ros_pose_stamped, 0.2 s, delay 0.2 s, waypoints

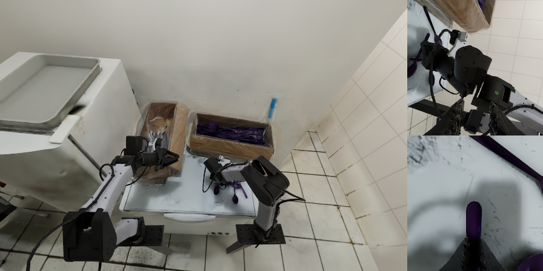R 302 -117 36, 45 -14 -88, -30 -95 0, 9. L 270 111 281, 26 -90 -35, 11 -33 94, 25. Camera -116 12 940, 62 -3 -79, -1 -100 3
right_pose: {position: {x: 0.3023, y: -0.1171, z: 0.0358}, orientation: {x: 0.959, y: -0.147, z: 0.241, w: 0.038}}
right_gripper: {position: 0.0085}
left_pose: {position: {x: 0.2698, y: 0.1112, z: 0.2811}, orientation: {x: 0.812, y: 0.122, z: 0.075, w: 0.566}}
left_gripper: {position: 0.0246}

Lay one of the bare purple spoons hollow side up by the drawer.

right_pose: {position: {x: 0.3023, y: -0.1171, z: 0.0758}, orientation: {x: 0.958, y: -0.151, z: 0.239, w: 0.043}}
right_gripper: {position: 0.0000}
left_pose: {position: {x: 0.2696, y: 0.1012, z: 0.2761}, orientation: {x: 0.812, y: 0.123, z: 0.075, w: 0.566}}
left_gripper: {position: 0.0241}
